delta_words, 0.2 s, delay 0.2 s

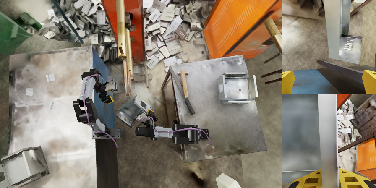R -13 1223 133, -11 49 86, 74 -54 40, 11. L -263 1162 237, 55 78 -30, 11 -42 -90, 80. Camera 1257, -5 98 21, 100 5 0

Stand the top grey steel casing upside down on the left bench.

R left 42 up 28 away 4 tipaway 9 cw 1 tipleft 9 close 11 L right 14 up 5 near 20 tipnear 6 cw 3 tipright 4 open 1
